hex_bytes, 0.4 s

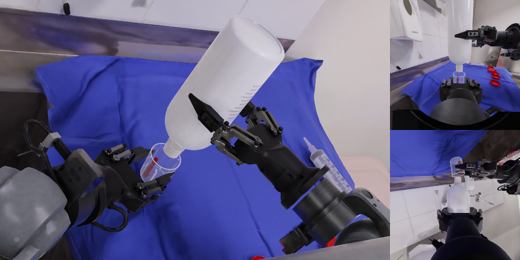R 239 458 556, -74 0 67, -66 -17 -73, 82. L 227 603 531, 65 26 71, 74 0 -68, 47. Camera 702, 31 66 68, 90 -43 0

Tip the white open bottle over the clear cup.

8167828087F57F7937420800800800800800800823
